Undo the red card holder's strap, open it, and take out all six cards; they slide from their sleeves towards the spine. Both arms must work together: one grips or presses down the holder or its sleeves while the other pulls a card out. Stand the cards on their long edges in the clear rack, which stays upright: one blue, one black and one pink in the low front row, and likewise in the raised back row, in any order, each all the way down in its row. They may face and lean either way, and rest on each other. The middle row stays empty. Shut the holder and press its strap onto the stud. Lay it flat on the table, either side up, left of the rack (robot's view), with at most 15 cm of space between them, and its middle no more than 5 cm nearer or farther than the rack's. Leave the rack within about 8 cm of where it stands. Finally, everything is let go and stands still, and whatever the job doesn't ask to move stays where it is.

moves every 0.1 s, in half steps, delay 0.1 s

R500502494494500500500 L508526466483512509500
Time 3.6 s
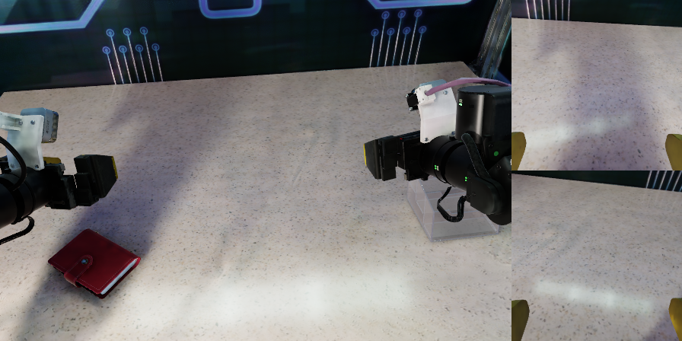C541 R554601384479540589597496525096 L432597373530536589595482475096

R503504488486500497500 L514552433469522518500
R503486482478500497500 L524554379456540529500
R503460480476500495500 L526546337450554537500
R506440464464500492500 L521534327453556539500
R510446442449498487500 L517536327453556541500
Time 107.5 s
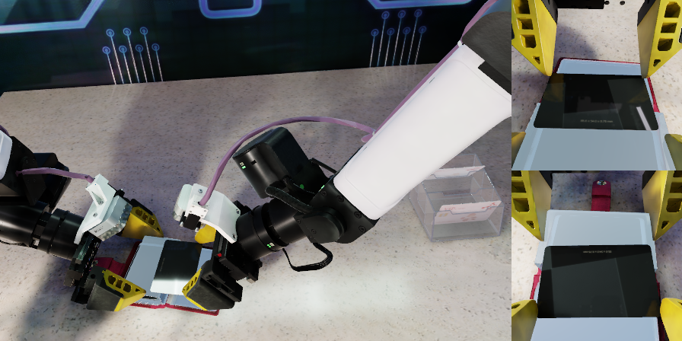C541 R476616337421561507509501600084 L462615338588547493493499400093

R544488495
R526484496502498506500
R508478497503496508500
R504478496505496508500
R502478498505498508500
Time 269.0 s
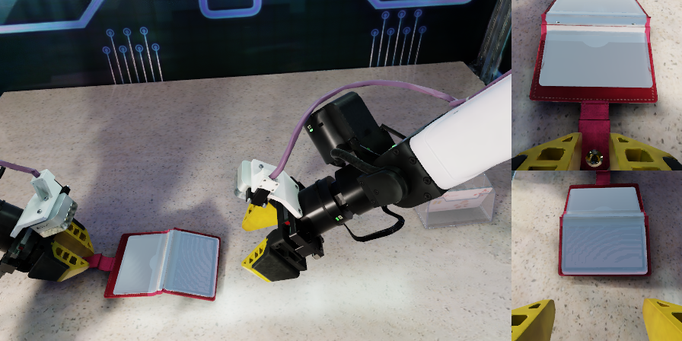C541 R493607337420559500500499600060 L440613339576565501500502400020

R494512496 L509490489493498492500
R496506496 L504494492494498494500
R496500496 L502496494
R498500494
R498500494
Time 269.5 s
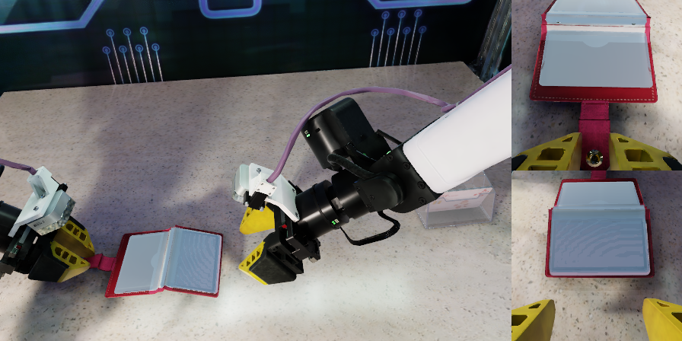C541 R492609337419559500500500600060 L441612338579562500501499400020

R500502496
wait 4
L500498498
L500494498
L500490498
L500486498
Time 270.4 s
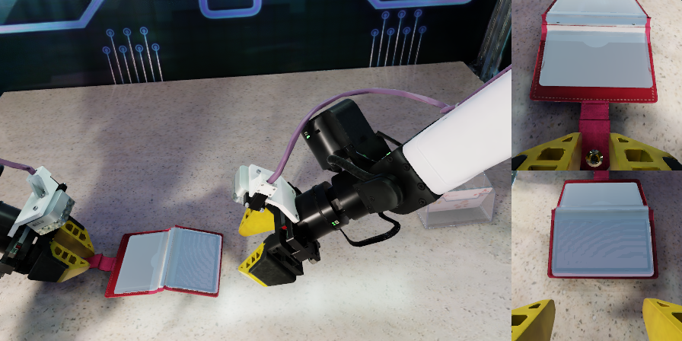C541 R492609337419559499499501600060 L441611338579561499501498400020

L500486500
L500486504
L498488506
L498488506
L498488508
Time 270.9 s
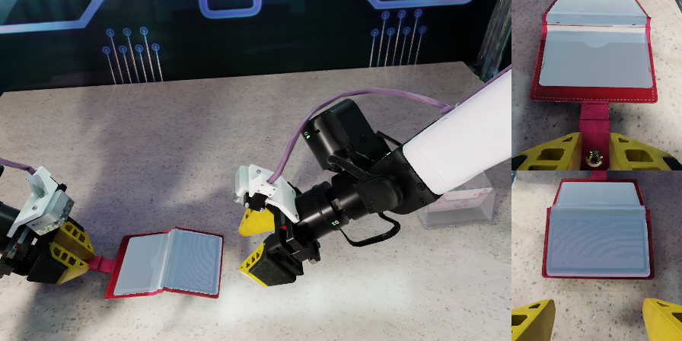C541 R492609337419559499499501600060 L441611337579561498501497400020

L498488508506500502500
L498490506506500502500
L500492504
L500494502
hold
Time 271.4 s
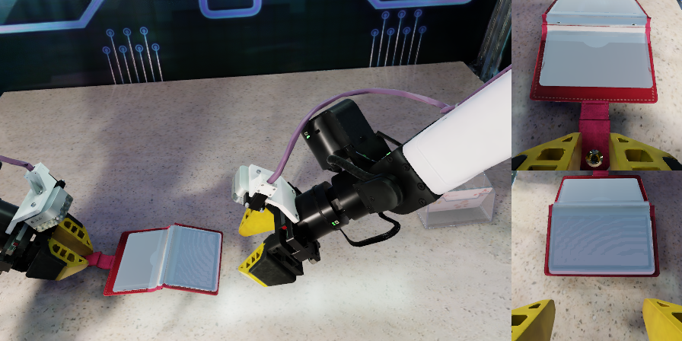C541 R492609337419559499499501600060 L441610338579562500501499400020

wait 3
R496504504502500502500
R491508509504502504500
R485526509506502504500
R481538511506502504500
R478542507
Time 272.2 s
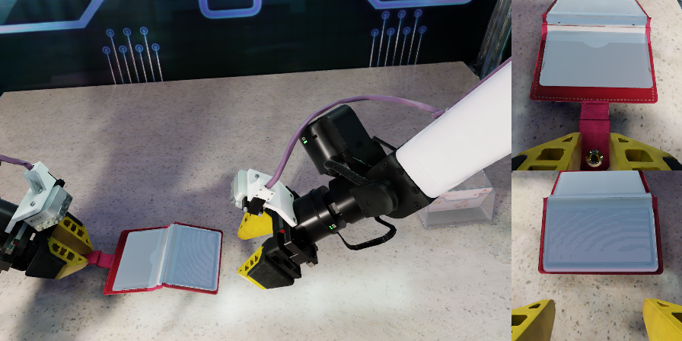C541 R491613337419559498499502600060 L441610338579562500501499400020

R476536505502504502500
R466516506504504502500
R457504509504506502500
R455494513506506502500 L498502502
R457490521508506502500 L498504502500500502500
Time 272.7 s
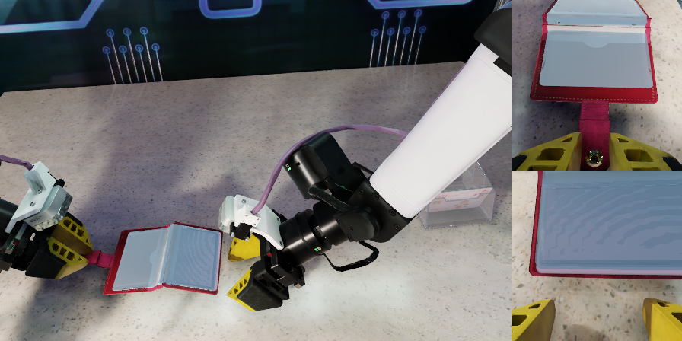C541 R486620334420559494496505600060 L441610338579562500501499400020

R469490522508508502500 L498512504500500508500
R479490523508508502500 L496520506501498512500
R485490521508508502500 L496532508501498518500
R487490521508506502500 L496542508503498520500
R487490521508506502500 L498546502501500520500
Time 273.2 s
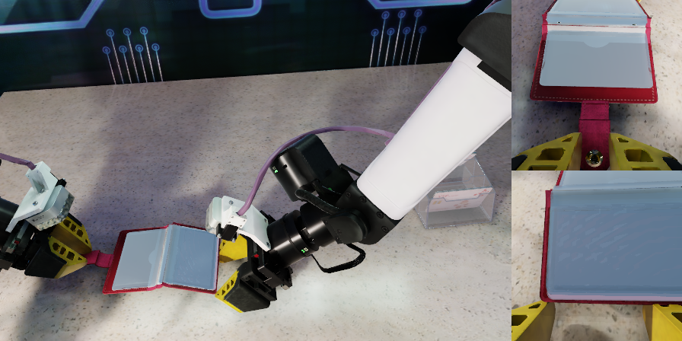C541 R484620334420559495497504600060 L440611338576565501502499400020

R487490521508506502500 L500546500501502520500
R487490521508506502500 L502536498501504514500
R487490519506506502500 L504528494501504510500
R489490517506504502500 L506520492502504506500
R491490513504504502500 L507518490
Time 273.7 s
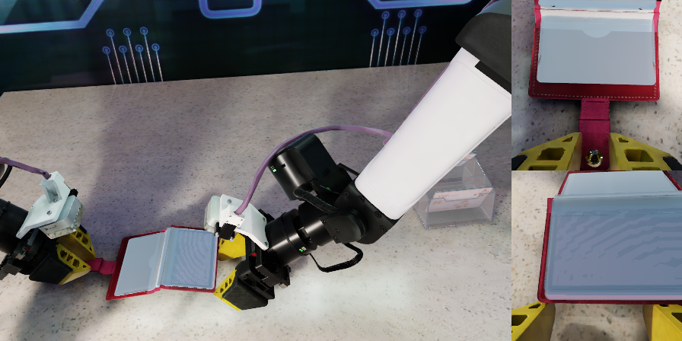C541 R483620335420560497498503600060 L440615339571571501503499400020

R491490509 L508514493
R494490506 L506512494
R496492502 L508512495
R496494500 L508510493
R498494500 L506508494
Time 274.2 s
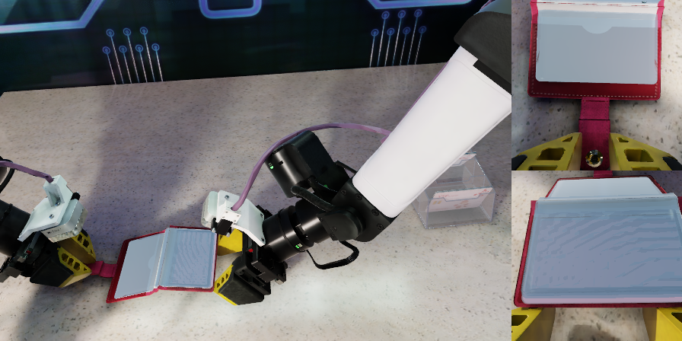C541 R482619337420559499500502600060 L440617338570572500501499400020

R498496498 L502506498
hold
hold
hold
hold
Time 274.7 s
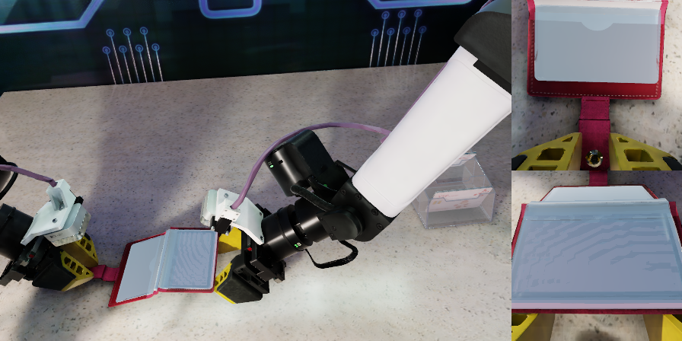C541 R482619337419559499500502600060 L440617338570572500501499400020

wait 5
L500500500498500500524
L502500500498500500524
L504496500498498498515
L506492502498498494500
L516486505501496488500
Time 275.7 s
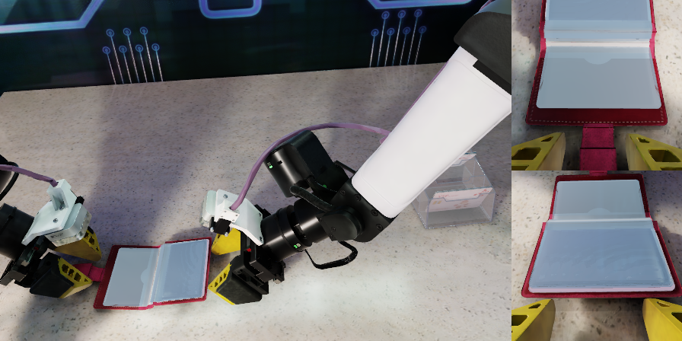C541 R482619337419559499500502600060 L441617338570571500501500400043

L527478510501496480500
L542486509501498478500
L552496507501498476500
L544516501499498484500
R504502498 L530532498495498490500
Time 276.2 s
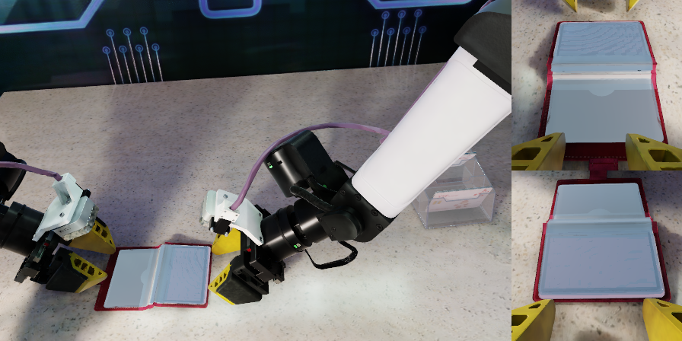C541 R482619337419559499500502600060 L447615338577564501500502400043

R504498498498500498500 L512534499494498496500
R504494496 L504530498494498500500
R496478496496500498500 L502520498
R490460495 L498518494494498502500
R470442500498502504500 L498518494494498504500
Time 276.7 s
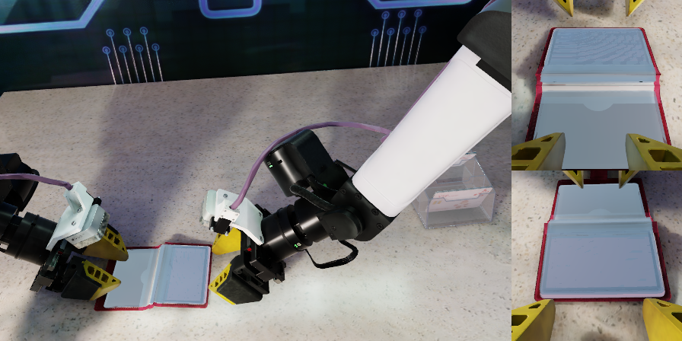C541 R482618337419559499500502600060 L450618338580560501500500400043

R452432501500502508500 L496518494494500504500
R438446500497504510500 L496518494494500504500
R432462502495504510500 L496518494494500504500
R440480502496506506500 L495516490494500506500
R445500507496508504500 L491512487491500509500
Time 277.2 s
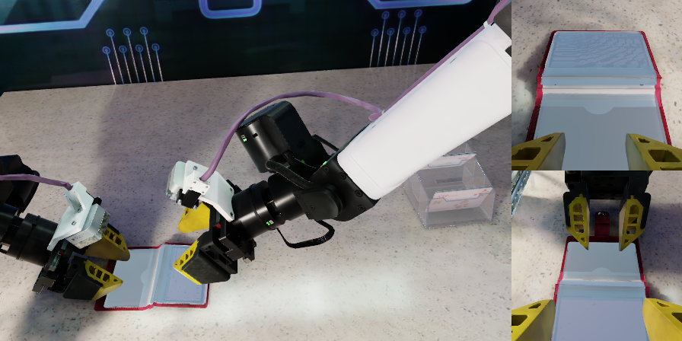C541 R469603336414550497496499600060 L451618338581558501501500400043

R459518510496508502500 L481500485491502513500
R467526514498510502500 L471488480491502517500
R463524518500510508500 L451478483490502525540
R451520519503510514500 L435468484492502534540
R447530517503508516500 L432464502500500532533
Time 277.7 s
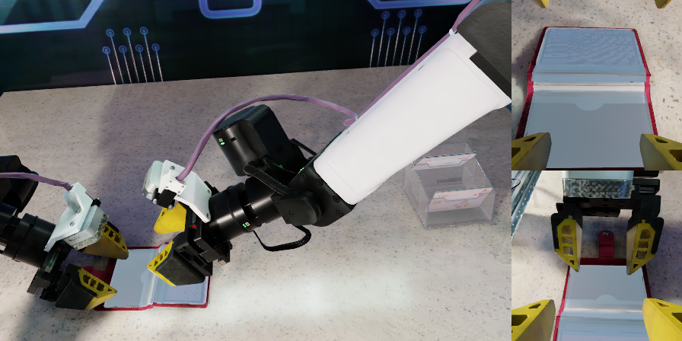C541 R463605335412548496496501600060 L449617336578562497500496400072

R451536515503508516500 L439464512506500526514
R469542514501508514500 L463466510507500514507
R487544515499508510500 L478470507506500506500
R503542512500508506500 L486472505506500502500
R520548507498508502500 L488470507506500502500
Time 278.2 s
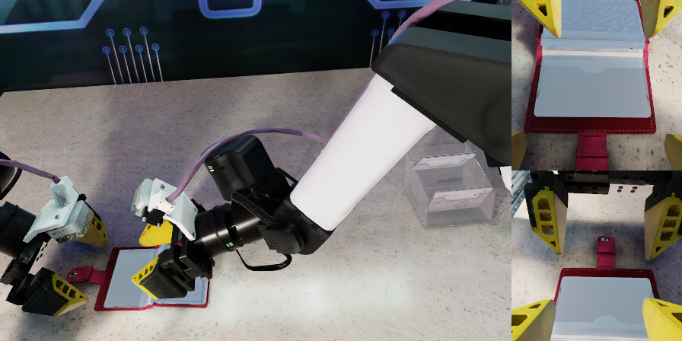C541 R457611336409541496496501600060 L442616337570571498501496400094

R526552502494508498500 L489470509506500502500
R530558500492508494500 L489470509506500502500
R524550503492506494500 L489470509508500500500
R520542503492506494500 L492474507506500500500
R516538503494506494500 L494484502
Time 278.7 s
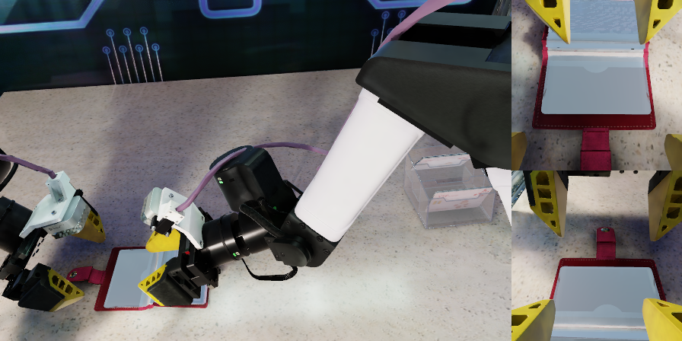C541 R459614335408540497497500600060 L441614338570572499501498400094

R516538499492504494500 L500494498
R516538499492504494500
R516538499492504494500
R514534499494504494500
R508520500
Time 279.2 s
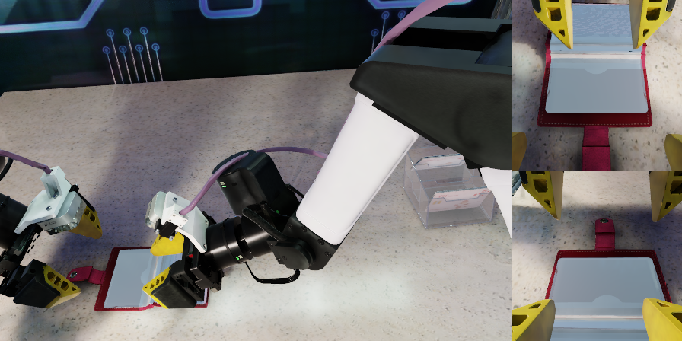C541 R460617335409541498498502600060 L441612337570572499500498400094

R506514500
R506514500
R506514500496502496500
R506512500496502496500
R506512500496502496500
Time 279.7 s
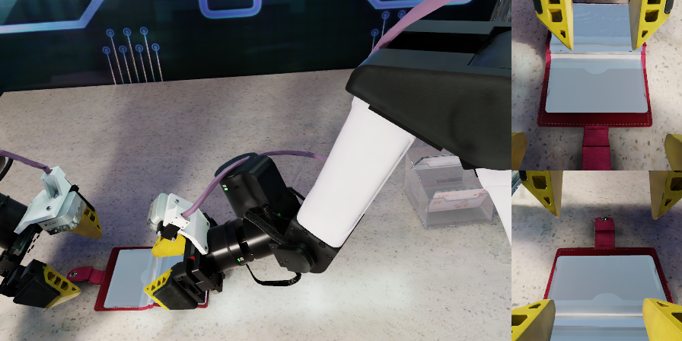C541 R460617336409540498498502600060 L441612337570572499500498400094

R506512500
R506510498
R504510498
R504508498
R504508498
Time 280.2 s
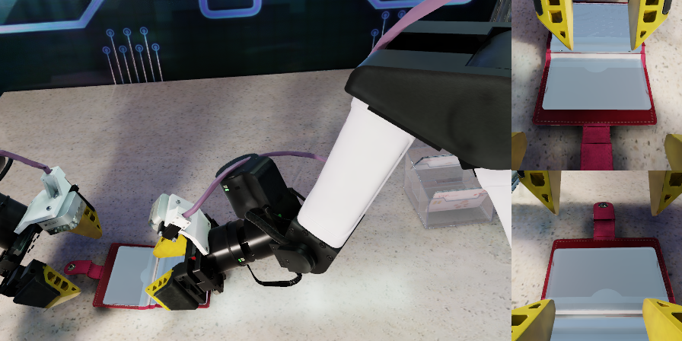C541 R461618336409541498499503600060 L441612337570572499500498400094

R504508498
R502508498
R502506498
R502506498
R502506500
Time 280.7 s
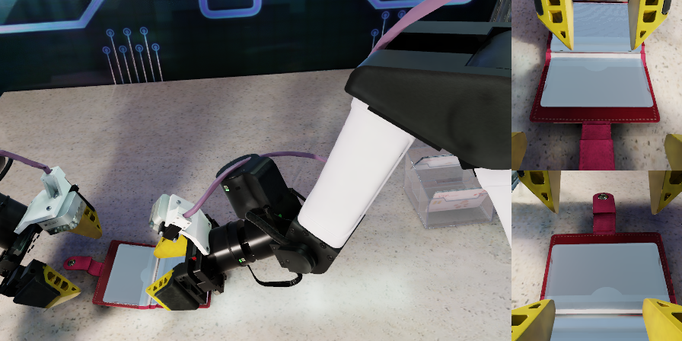C541 R461618336409541498499503600060 L441612338570572499500499400094

R502506500
R502506498
R502506498
R502506500
R502506498
R502504498
R502504498
hold
R504502496498500494500
R508500495499498490500
R521486491499496486500
R531472490499496482500
R565464488499494478500
R593458490503492478500
R623454496505492480500
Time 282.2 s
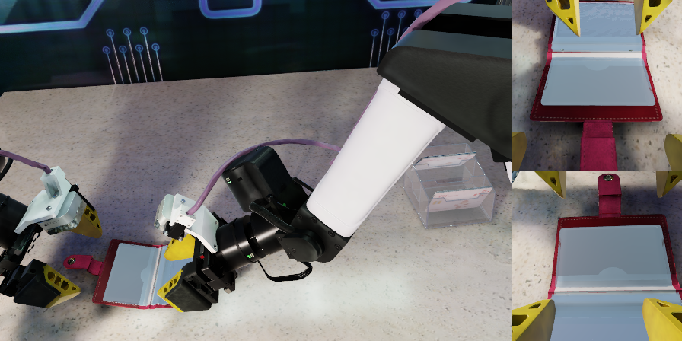C541 R468618334414551496499506600060 L441612338570572499500499400094

R632450498509490485500
R606440501512490495500
R570426502516488507500
R520422507521486517500
R490424507521484523500
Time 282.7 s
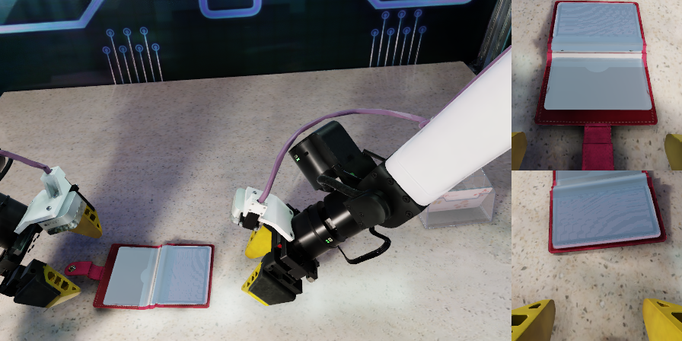C541 R495618335426567498506510599060 L441612338570572499500499400094

R473428508520486525500
R469428510520486527500
R469428512522486527500
R467428512522486527500
R467428512522488527500
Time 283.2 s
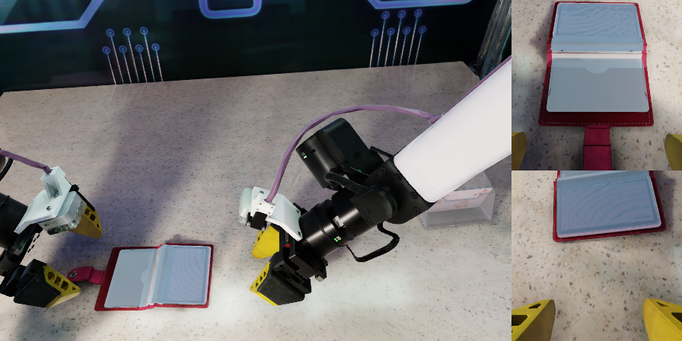C541 R496618334426567497505510599060 L441612338570572500500499400094

R467428514520488527500
R469432514520490525500
R473444514519492521500
R479462515513496515500
R487478511507498508500
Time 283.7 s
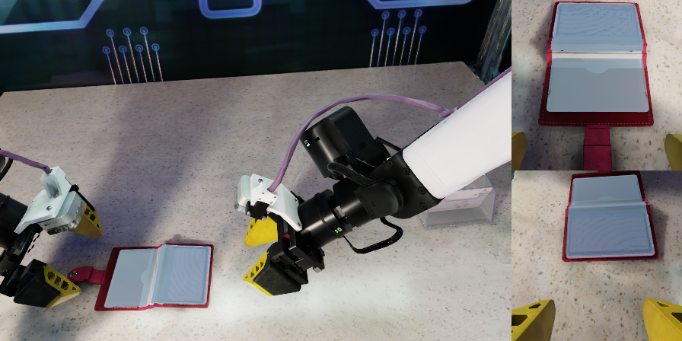C541 R493610335420560497499504600060 L441612338570572500500499400094

R491488509506500504500
R493492510
R496494508
R498496506
R498496506
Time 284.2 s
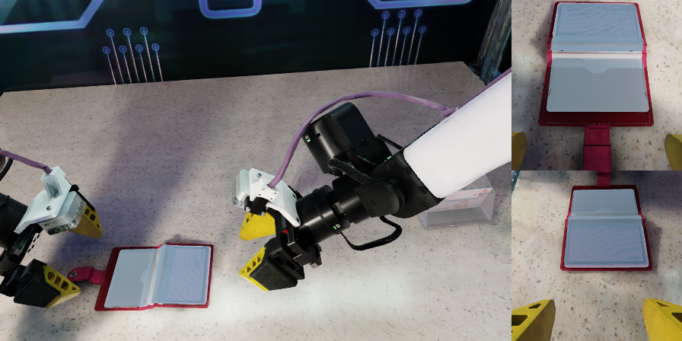C541 R492609335419558498499502600060 L441612338570572500500499400094

R498498506
R500498504
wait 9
R502504500 L492504500502502500500
R502504500 L484508499
R502504500 L476516501
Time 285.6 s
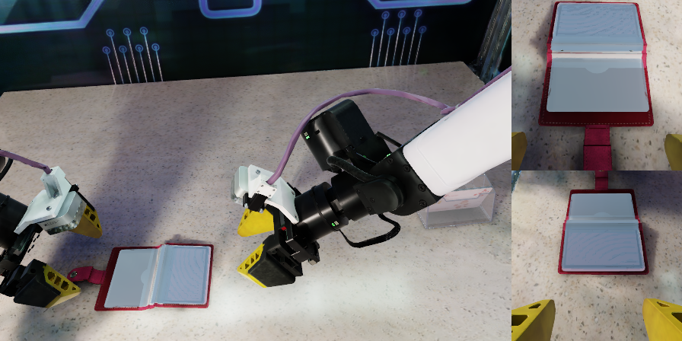C541 R492608336419558498499501600060 L440612338570572500500499400094

L468524500
L476530499498502500460
L484530501498502502460
L490520501500502502460
L494516500500502502476
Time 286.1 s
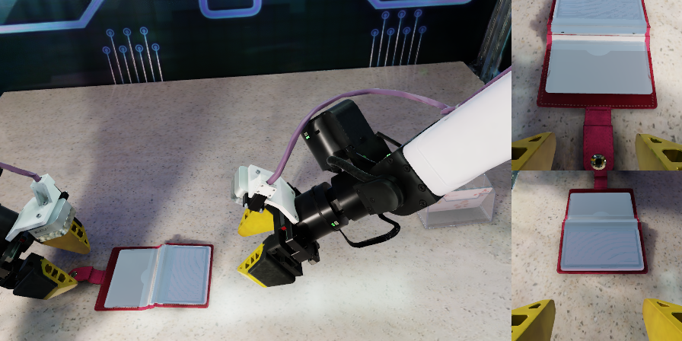C541 R492609336419558499499501600060 L437615338571571501501499400051

L494514498500502502485
L494514496
L494512496
L494512496
L494512496
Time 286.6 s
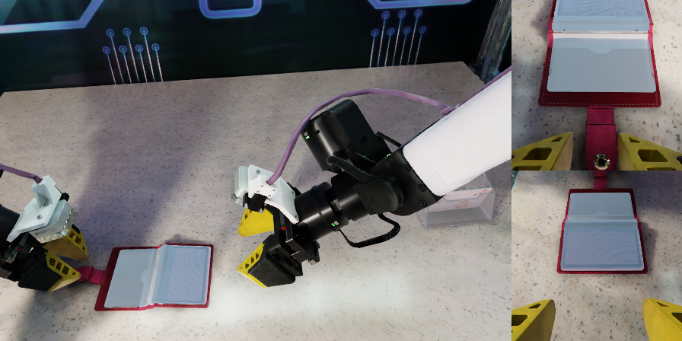C541 R492609336419558499499501600060 L437616338570571501501500400032

L494510498
L496506498
L498502498
hold
L500500500498500500494
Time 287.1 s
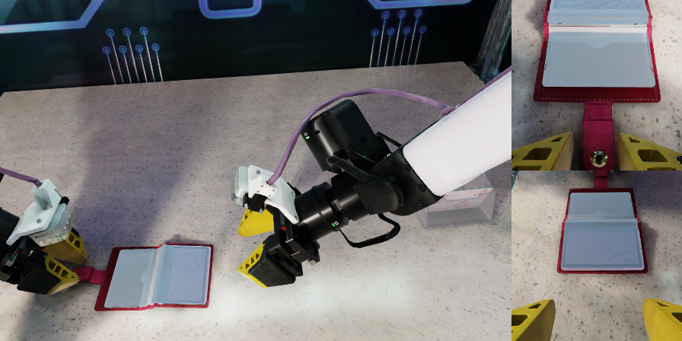C541 R492609336419558499499501600060 L436617338570571500500500400032

L500500500498500500494
L500500500498500500488
L500498500500500500488
L500498502500500500488
L500498502500500500489
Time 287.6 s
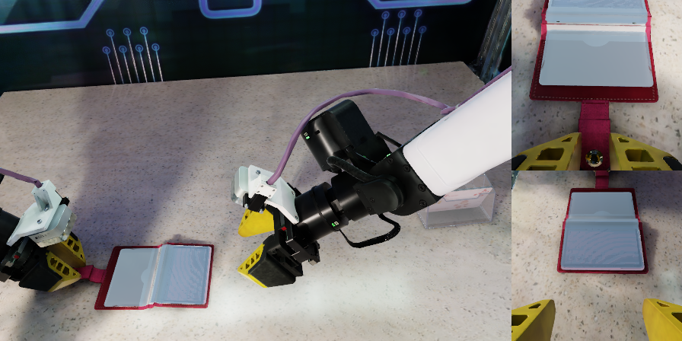C541 R492609336419558499499501600060 L436617338570572500500499400020

L500498502500500500494
L500498502500500500494
L500498502500500500494
L500498502500500500504
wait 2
L502490498500500494500
L506482494499502488500
L508470497499500480500
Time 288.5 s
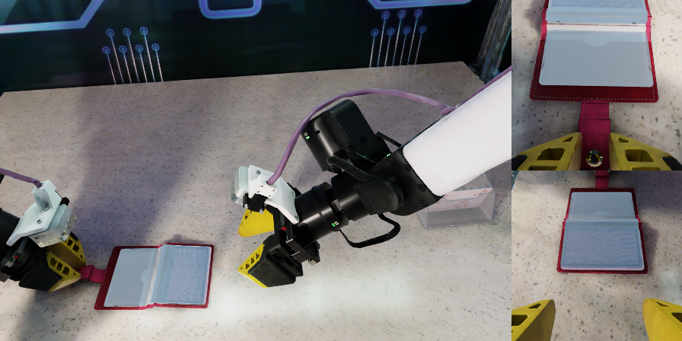C541 R492609336419558499499501600060 L436617338570571500500499400020

L510460501498498474500
L522460503500496474500
L532464504499496476500
L540474500499498482500
L542478497497498486500
